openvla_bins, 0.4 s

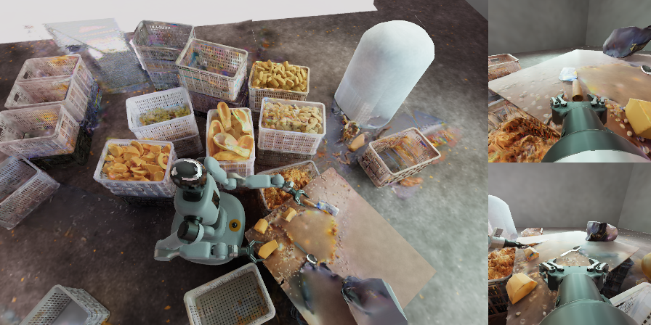R 133 581 1611, 96 9 27, 6 87 -50, 102. L 488 309 1911, 79 58 20, -46 78 -44, 77. Camera 1829, 0 -49 -87

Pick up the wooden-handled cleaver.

128 128 128 128 128 128 176 124 125 122 128 131 131 14
